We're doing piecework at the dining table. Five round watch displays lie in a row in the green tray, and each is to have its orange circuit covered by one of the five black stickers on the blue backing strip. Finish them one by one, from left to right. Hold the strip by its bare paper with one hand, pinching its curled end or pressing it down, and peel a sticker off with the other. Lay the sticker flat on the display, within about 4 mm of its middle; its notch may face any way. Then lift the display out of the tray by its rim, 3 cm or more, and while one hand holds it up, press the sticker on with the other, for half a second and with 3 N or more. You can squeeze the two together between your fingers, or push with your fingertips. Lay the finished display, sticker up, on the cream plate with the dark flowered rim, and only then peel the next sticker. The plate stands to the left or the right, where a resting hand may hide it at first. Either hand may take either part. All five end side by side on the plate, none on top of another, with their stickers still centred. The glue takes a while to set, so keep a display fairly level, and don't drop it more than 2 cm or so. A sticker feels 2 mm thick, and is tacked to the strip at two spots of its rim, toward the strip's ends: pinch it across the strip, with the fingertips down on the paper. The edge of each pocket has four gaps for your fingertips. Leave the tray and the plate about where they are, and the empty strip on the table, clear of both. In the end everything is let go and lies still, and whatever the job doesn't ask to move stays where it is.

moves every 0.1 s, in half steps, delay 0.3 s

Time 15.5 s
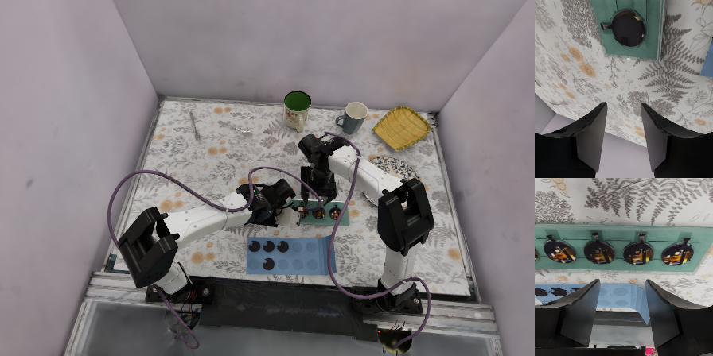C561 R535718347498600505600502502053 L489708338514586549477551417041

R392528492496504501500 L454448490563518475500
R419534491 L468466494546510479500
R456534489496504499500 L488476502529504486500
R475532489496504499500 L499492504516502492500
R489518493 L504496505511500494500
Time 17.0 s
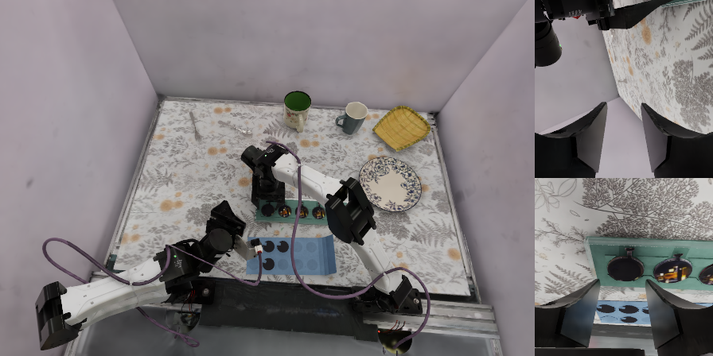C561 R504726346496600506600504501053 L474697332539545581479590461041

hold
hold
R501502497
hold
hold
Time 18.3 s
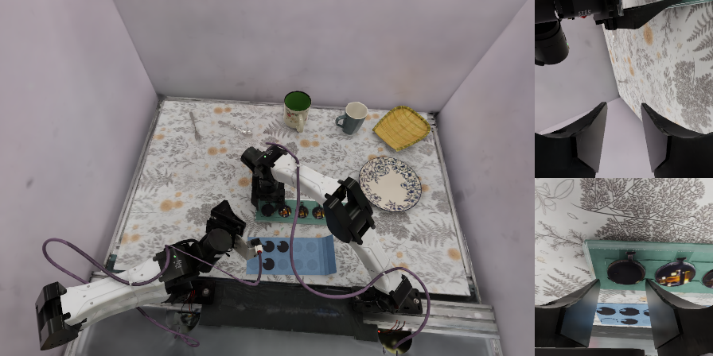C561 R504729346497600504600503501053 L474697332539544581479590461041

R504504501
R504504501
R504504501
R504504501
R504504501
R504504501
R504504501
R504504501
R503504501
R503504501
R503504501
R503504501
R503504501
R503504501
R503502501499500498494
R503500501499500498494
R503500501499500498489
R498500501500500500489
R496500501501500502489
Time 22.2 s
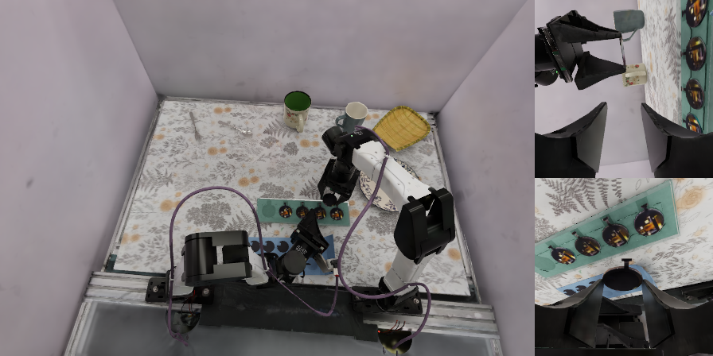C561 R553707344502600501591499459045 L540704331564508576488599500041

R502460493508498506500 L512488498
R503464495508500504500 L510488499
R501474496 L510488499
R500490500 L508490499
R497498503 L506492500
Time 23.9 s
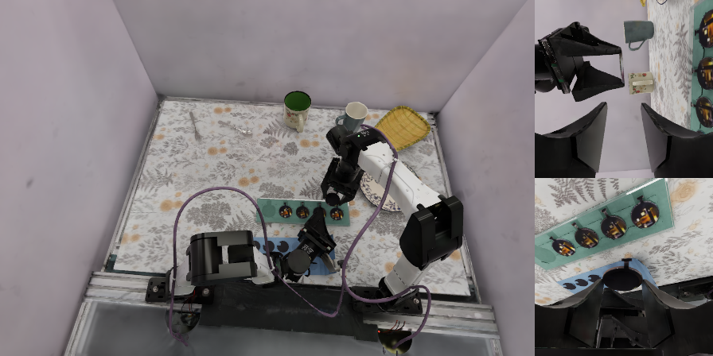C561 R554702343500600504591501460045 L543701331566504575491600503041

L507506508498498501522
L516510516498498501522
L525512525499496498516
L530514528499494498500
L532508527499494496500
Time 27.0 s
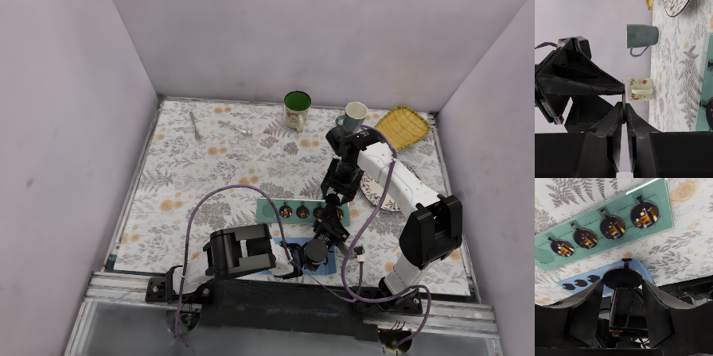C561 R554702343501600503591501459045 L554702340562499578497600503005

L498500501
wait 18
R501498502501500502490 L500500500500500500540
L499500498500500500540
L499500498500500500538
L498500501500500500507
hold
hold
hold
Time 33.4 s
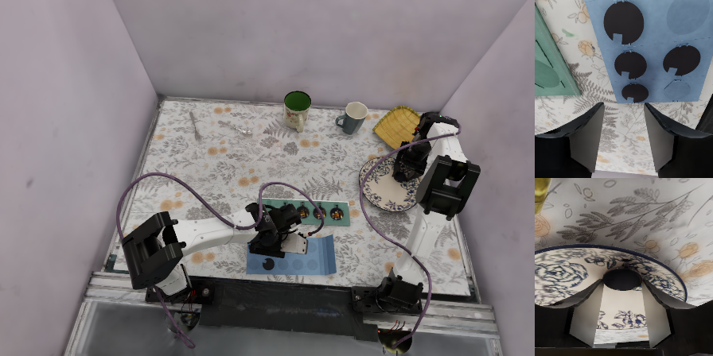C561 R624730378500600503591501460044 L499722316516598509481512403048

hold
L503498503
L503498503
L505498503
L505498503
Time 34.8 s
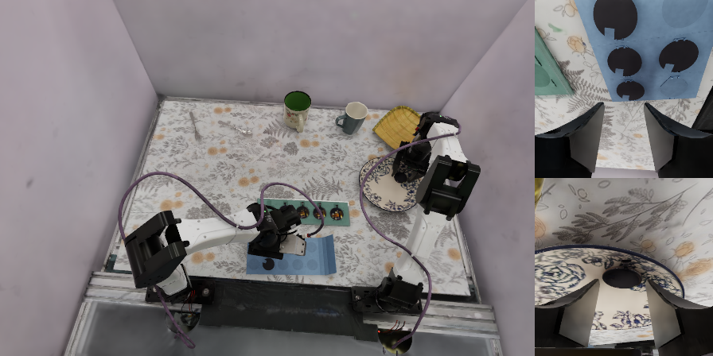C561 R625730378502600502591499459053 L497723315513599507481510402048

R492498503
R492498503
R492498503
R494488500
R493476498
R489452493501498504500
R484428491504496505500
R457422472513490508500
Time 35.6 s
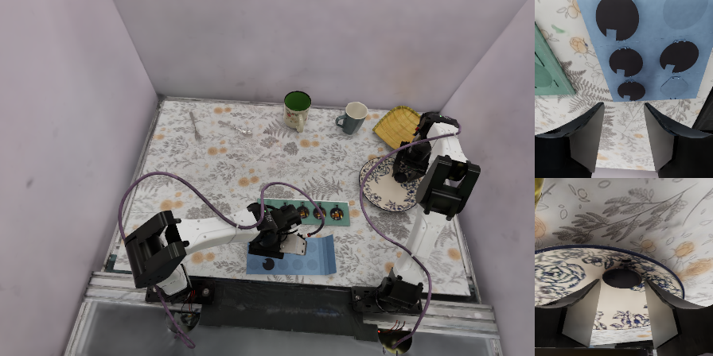C561 R624730378502600502591499459051 L498723315514599508481510402048

R430420456521484514500
R398432420523476520500
R379446410523470524500
R367466403521466527500
R363476398518466530500
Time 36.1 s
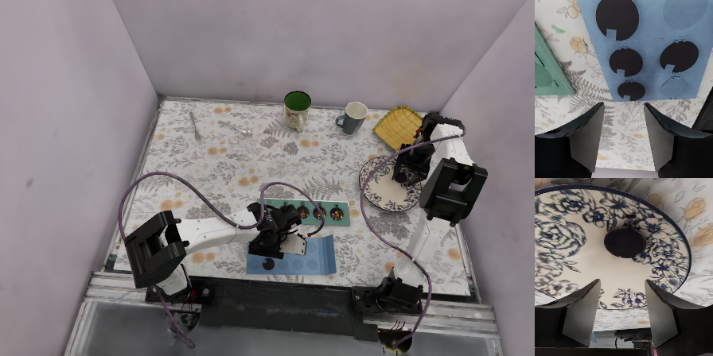C561 R617721366495600502592506462051 L498723315514599508481510402048

R367480399516468530500
R370478400517468532500
R370478400515470533500 L500504500
R367480397513470534500 L499508498499500503500
R367482399511474534500 L497516497496502506500
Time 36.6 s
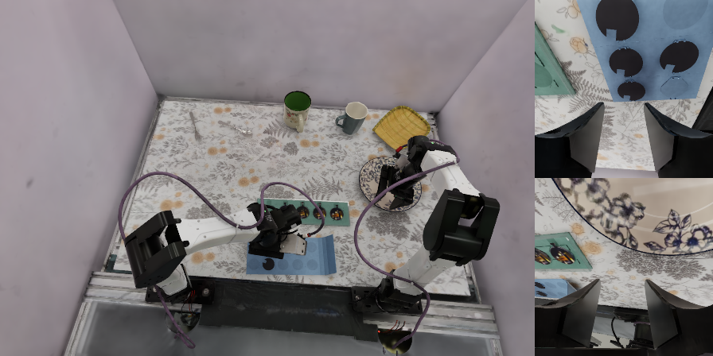C561 R592715341478597506595523480051 L498723315514599508481510402048

R366482401509476533500 L492526496494502508500
R372504427510484530500 L490530495493500511500
R376526451511488528500 L492530494493500511500
R400552478507494521500 L494524494494502508500
R420564499503498514500 L494520496494502506500
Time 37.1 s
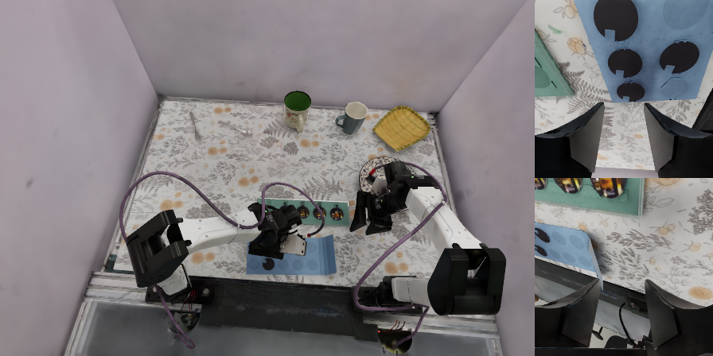C561 R571713321462592506592538499051 L497724315512599507481509402048

R446554509501502508500 L497514497495500504500
R462544506497502505500 L497512497
R475526506 L499510496
R482514508 L499510496
R485508507 L499510496
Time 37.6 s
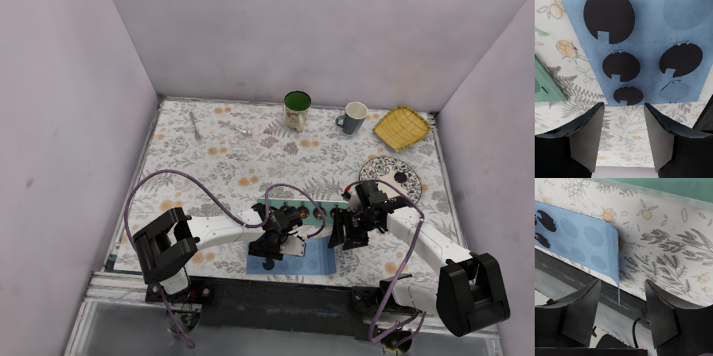C561 R556723313455589503589545505051 L496726315508600505481506402048

R489506504 L501510496
R490508501 L501508496
R491508499 L501506496
R493506498
R495502497
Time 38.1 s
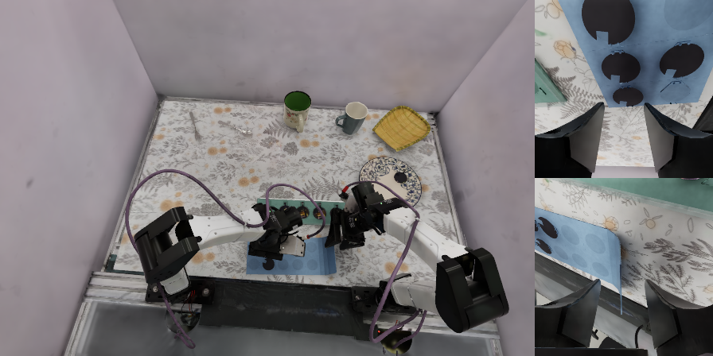C561 R555724314454589504589545505051 L496727314507600504481505402048

R496500499
hold
hold
hold
hold
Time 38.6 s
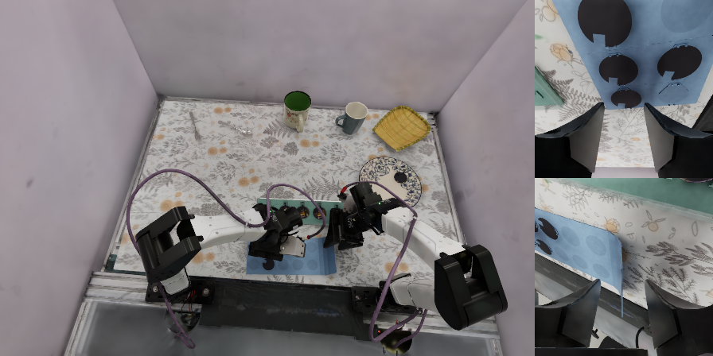C561 R554725313454589504589546505051 L496728314508600503481504402048

hold
R502500499500500500494 L498504501
R502500499500500500494 L496506501499500504500
R502500499500500500489 L496510499
R500500500500500500489 L493514498498500507500
R501500502500500500489 L493514498496500508500
R500500500500500500489 L493514498496500508500
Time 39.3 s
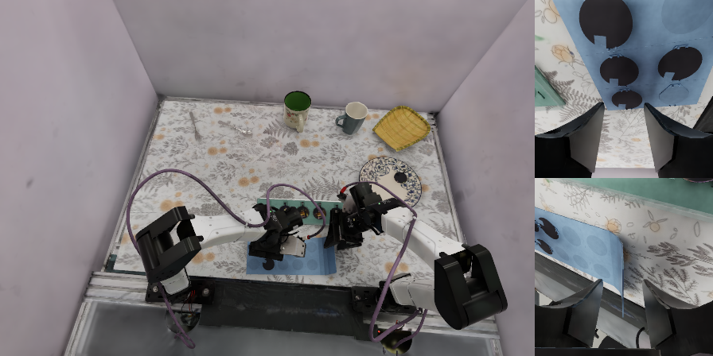C561 R554725313454588503588546505044 L496728314507600503481504402048

R500500500500500500489 L493512498497500505500
R501500502500500500489 L495508497
R501500502500500500489 L497504499
R500500500500500500489 L497502499
R500500500500500500490 L495502497
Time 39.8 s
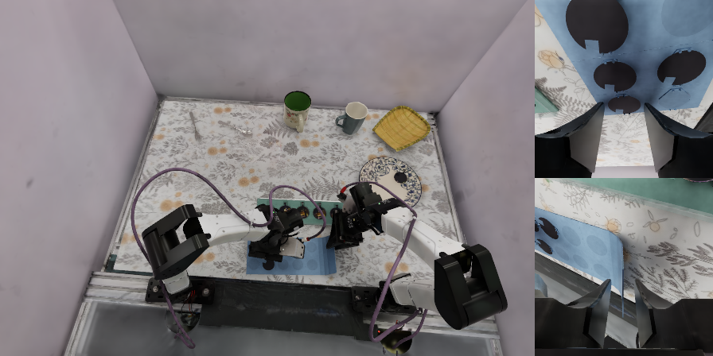C561 R554725313453588503588546505023 L495730314504600501480502402048

R500498500500500500492 L495502497
R501498502500500500494 L495502497
R500498500500500500495 L495502497
L495502497
L495502497
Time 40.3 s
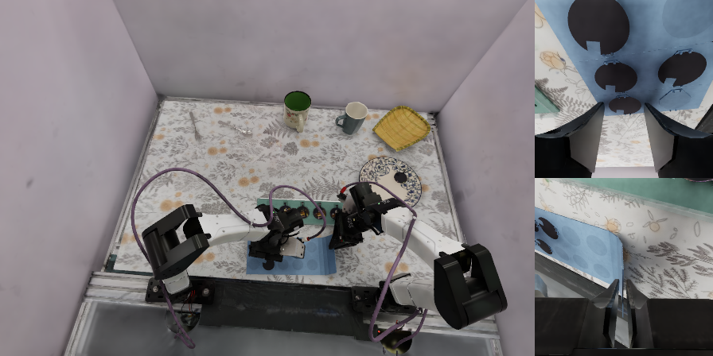C561 R554725313454588503589546505004 L496730314504600501480502402048

L495502497
L495502497
L496502499
L496502499
L497502499
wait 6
L500500500500500500478
L500498500500500500478
L500498500500500500485
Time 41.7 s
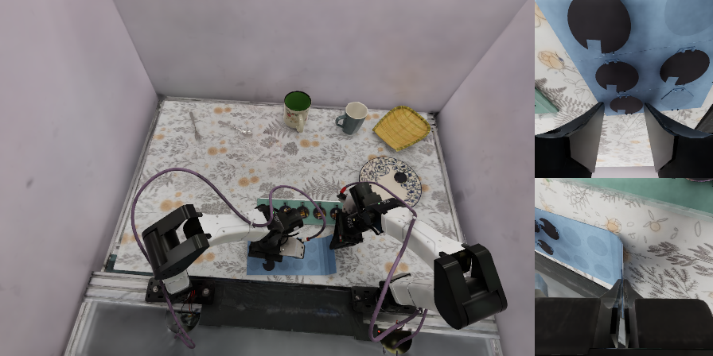C561 R554725313453588503588547505001 L495731314504600501480502402048

L501498502501500502492
L501498502500500500492
L501498504502500499492
L501494504
L501490502
L501478502498500494490
L500466500496500489490
L499454498494502477490
L499442496493504466490
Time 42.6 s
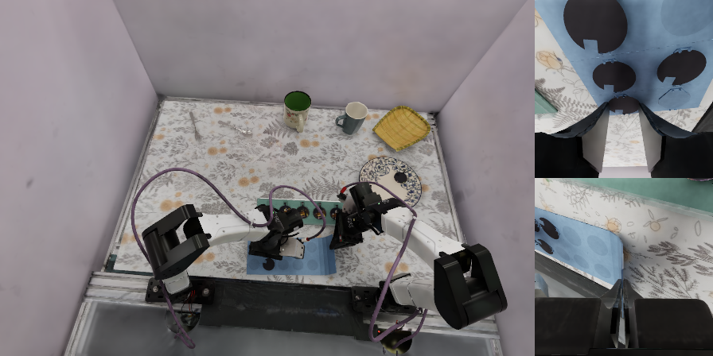C561 R554725313453588503588546504001 L495731314504600501480501402036

L492442496495504460490
L491448497495502460490
L487462498496502470490
L491472497496504476490
L503482495496506482490
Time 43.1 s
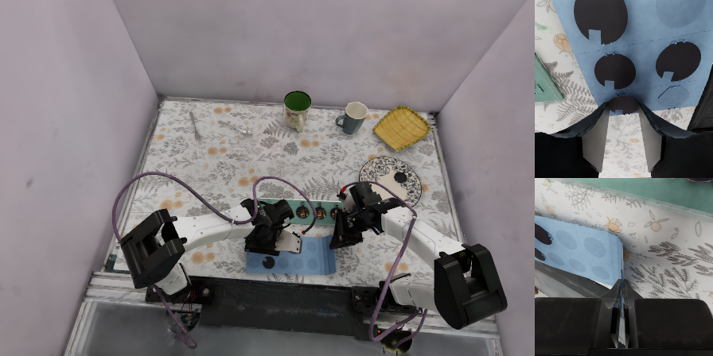C561 R554724313453588503588547504001 L494724314519598498481501402036

R501502504 L506490492498506488490
L508492493499506490490
L508492493499504492490
L509492495499504492490
L509490497501502491490
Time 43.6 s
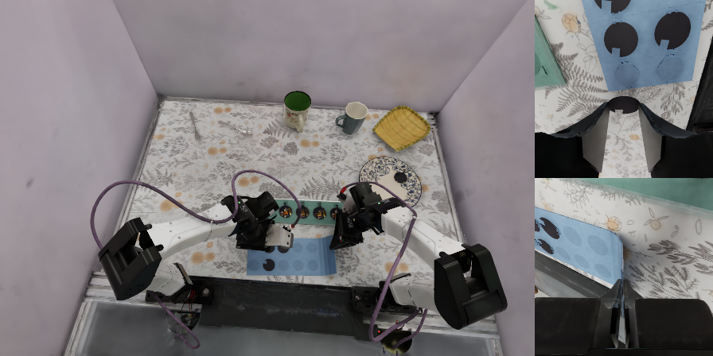C561 R554724313453588502588546505001 L491720315528596496483501402036

L509490497502502493490
L506494498
L506498498
hold
hold
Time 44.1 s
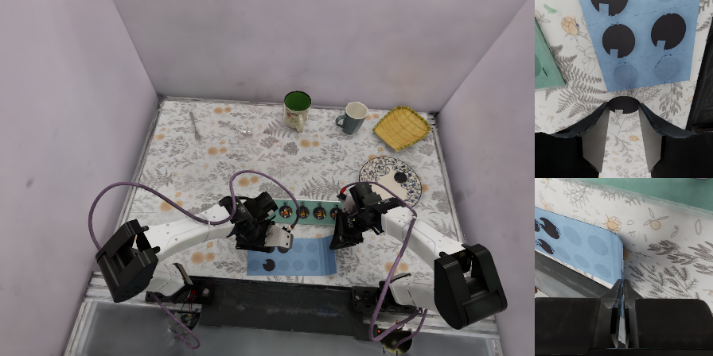C561 R554724313454588502588546505001 L492719314531595496482502402036

hold
hold
hold
hold
hold
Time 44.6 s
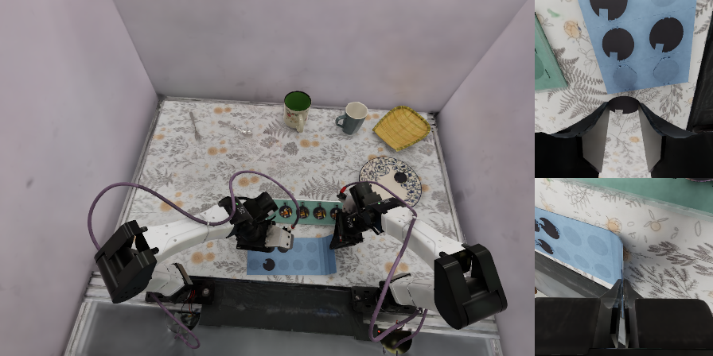C561 R554724313453588503588546505001 L492719314532595496481503402036

R499502498500500500540
R499500498500500500540
R499502498500500500540 L506500513501498504490
R501502497497500499514 L516502524502496506490
R507494489495500497510 L538502551503492516490
R515484482492500496500 L560494579508490523490
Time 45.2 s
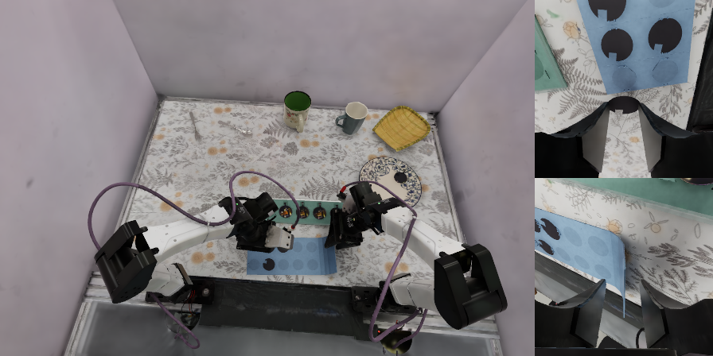C561 R554724314453588504588547505041 L492719314532595496481503402036

R532468489493498492500 L580486600511486526490
R546450499494498487500 L576486601509486528490
R567450543499500473500 L564490590508484531490
R582456574502502461500 L555490583506486532490
R593474596500502449500 L548494575505486528490
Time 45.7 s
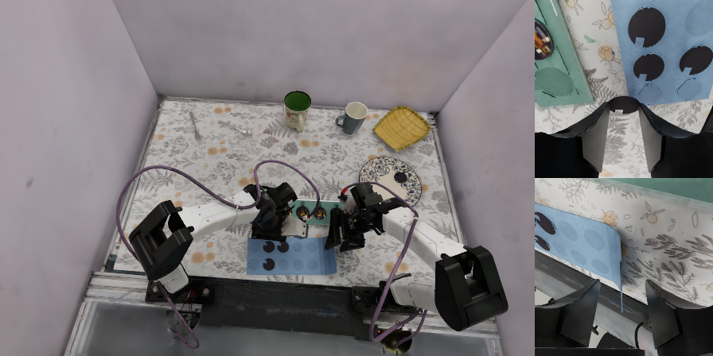C561 R557722312456590501590544504052 L505721326522598498484502401036

R599486602494504443500 L544496570506488523490
R593490596492504446500 L531508555504490520490
R587490589494504451500 L521518546505492515490
R572490571495502460500 L503524527501494515490
R561490556494502468500 L493526517501494515490
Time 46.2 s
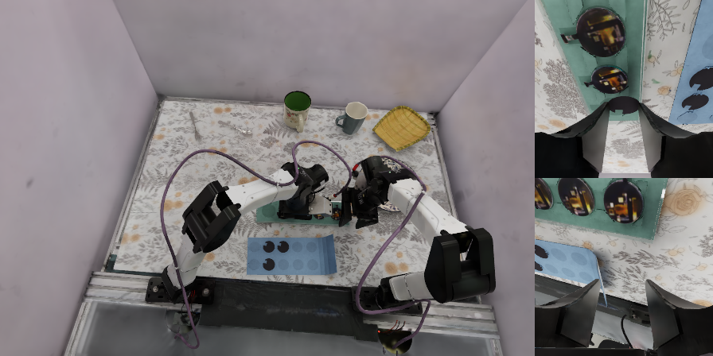C561 R570716333479597506598521502052 L520723342511599502490504401036

R546492535492502475500 L489516512500496513490
R537492522492502482500 L489508512501496510490
R527494506494502487500 L494500513502496506490
R519494500493502492500 L494494513504496505490
R516494497494502494500 L494492513504496505490
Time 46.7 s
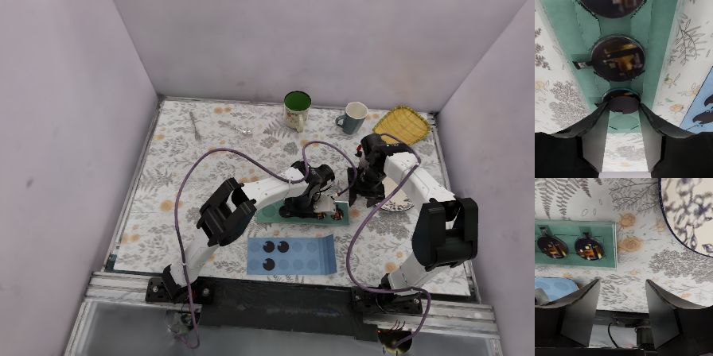C561 R578715346495600507600505501052 L521728343506600501491501400036

R512494498494502496500 L494492513504496505490
R512496498496502495500 L494492513504496505490
R512496498496502495500 L494492513504496505490
R510496499 L496494512
R506498500 L494498508
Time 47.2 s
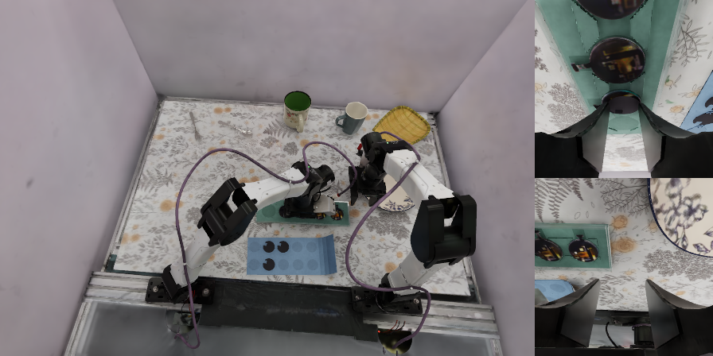C561 R579715346498600506600502501052 L521729343505600501491501400036

L493500504
L494502502
hold
hold
hold
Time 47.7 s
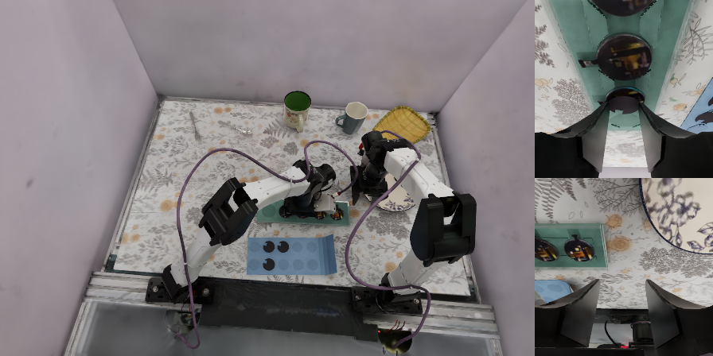C561 R581714346500600504600500500052 L521728344503600502492502400036

L502500499499500498514
L502500499499502498506
hold
hold
hold
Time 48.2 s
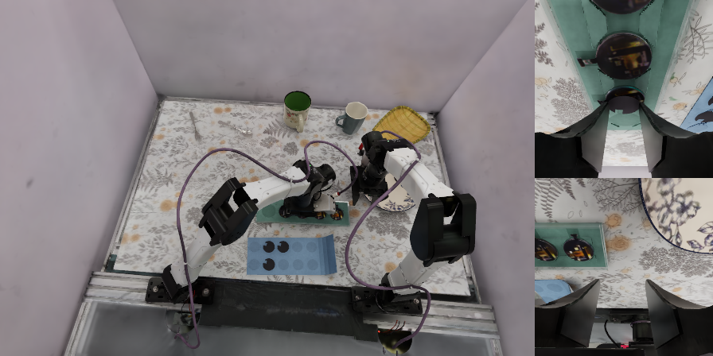C561 R581714346500600504600500500052 L520728344503600502492502400041

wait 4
L500490500
L500478500
R483502499501502502500 L488450502509502503500
R464504499501506502500 L481422506520504504500
R418508500499508503500 L475396513554510492500
R376514501499510504500 L473372520588516479500
R337520504501508504500 L450366496609524474500
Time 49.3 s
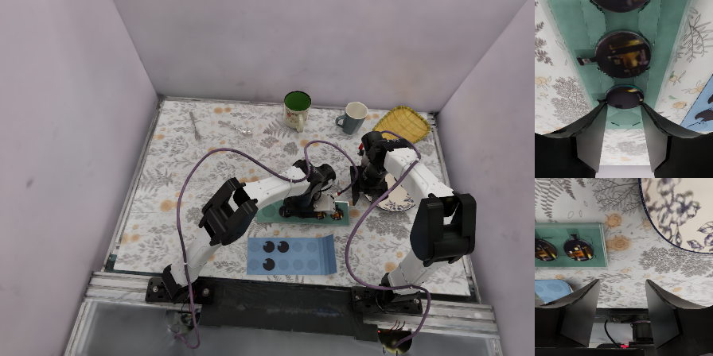C561 R580714346500600504600500500052 L520727344502600502492502400041

R320522505502510506500 L449364487619530471500
R315520509504510507500 L440380484618530467500
R316520511505510509500 L430390481614528468500
R329520511505508509500 L430410479599524469500
R342520506504506507500 L435418477589522468500
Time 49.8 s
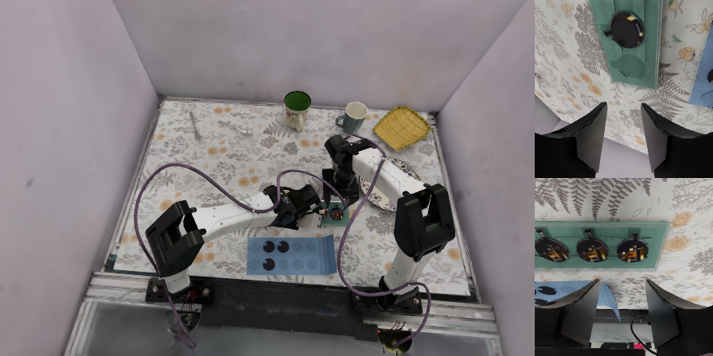C561 R553718345500600503600500502052 L505708337515585550477552418041

R373526504502506506500 L453440486565514474500
R399532500501504504500 L465460490546508480500
R437534496 L485470501527502487500
R459532497 L497480503516498492500
R475518500501504504500 L499484504511496494500
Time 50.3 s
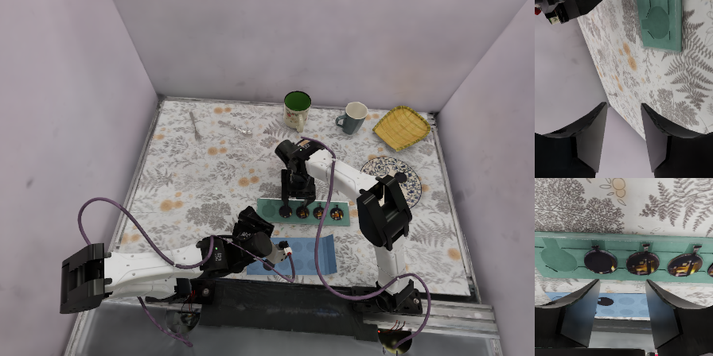C561 R524723347497600505600502503052 L490700329537552577475585454041

R480506504502504506500 L501488504508496493500
R484502503502502506500 L501490504508496493500
R486500503 L501492504506496494500
R485500501 L501494502504498494500
R485500499
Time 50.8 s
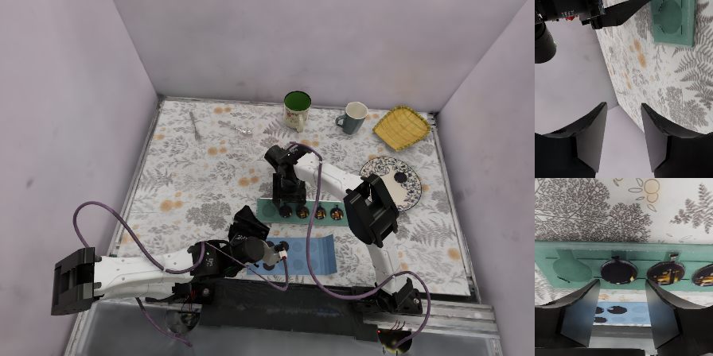C561 R521727346498600504600502502052 L489698329538548579476587458041

R487500500
R489500499
R494500500
R496500499
hold
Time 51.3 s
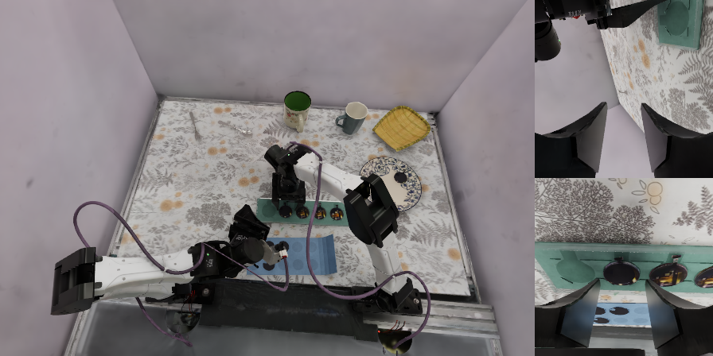C561 R520727347497600505600503501052 L489698330539545580478589460041

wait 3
R501502497499500498500
R505506496497500497500
R505508496
R507512496496500495500
R507510496496500495500
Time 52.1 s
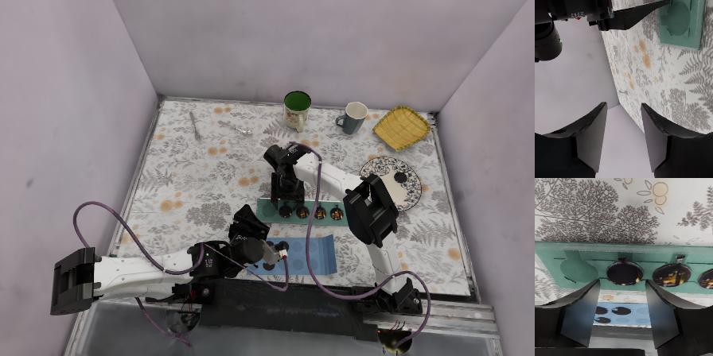C561 R519727347496600505600504501052 L489697330539545580479589460041

R507508496
R507504496
R507502496
R507500496
R507500496
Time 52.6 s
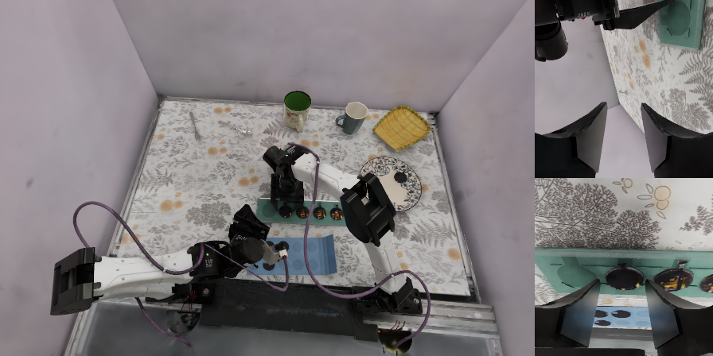C561 R519729347497600504600503501052 L489697330539545580479589460041

R507500496
R507500496
R507500496
R505500496
R506500498
R505500496
R505500496
R505500496
R504500499
R504500499
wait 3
R504502499501500496500
R504502499
R504502499500500494500
R503502501500502494500
hold
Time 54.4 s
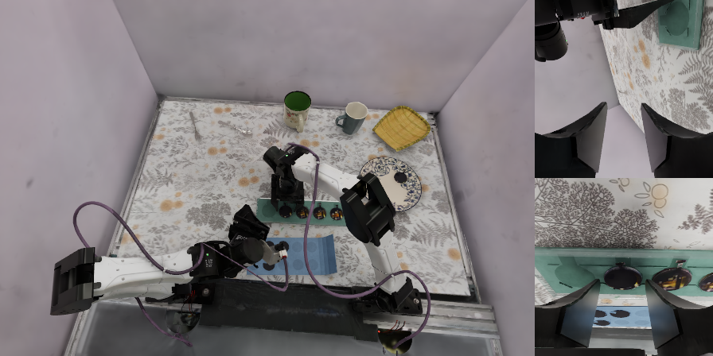C561 R520729346499600503600501501052 L489698330539545580478589460041

R497502505
R496500506
R494500506
R495498504
hold
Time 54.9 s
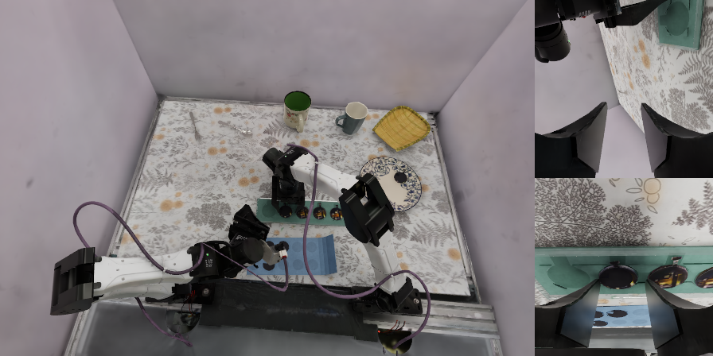C561 R521730346502600503600498501052 L489698330539545580478589460041

hold
hold
hold
R502502499500500500488
R500500500500500500488
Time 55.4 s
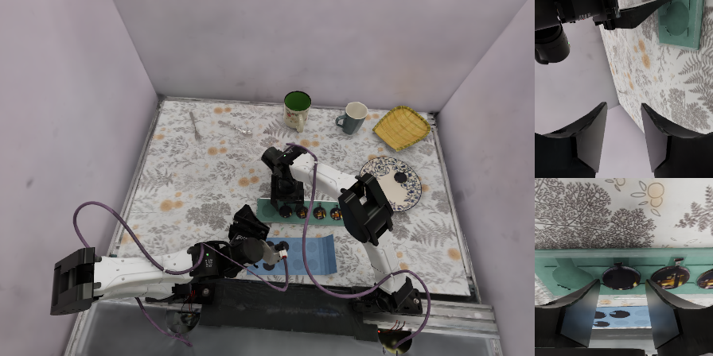C561 R520729346502600504600498500052 L489698330539545580478589460041

R500500500500500500491
hold
hold
hold
hold
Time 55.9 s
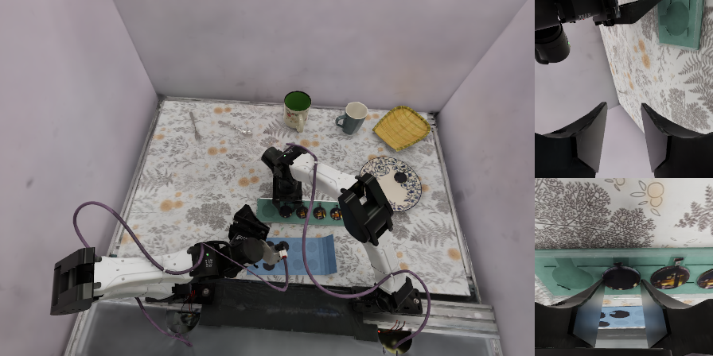C561 R520730346502600503600498500041 L489698330539545580478589460041

hold
hold
hold
R500500500500500500512
R500500500500500500512
R500500500500500500509
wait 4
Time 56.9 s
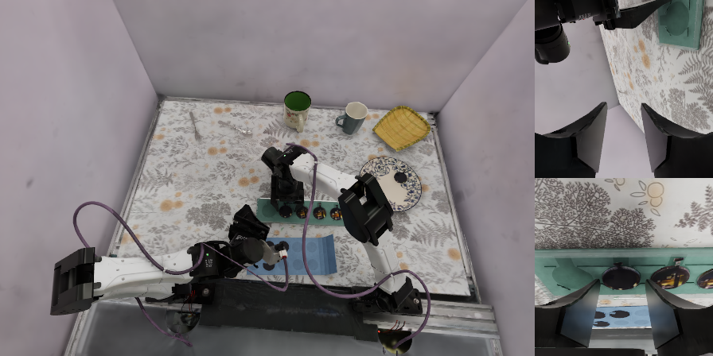C561 R520730346502600503600498500053 L489698330539545580478589460041

hold
R500502500
R497502499499500503500
R497506499
R499508498
R499510498498500501500
R501512496
R501512496
R501510496
R501510496
R501508496
R501508496
R501508496
R501508496
R501506496
R499504498
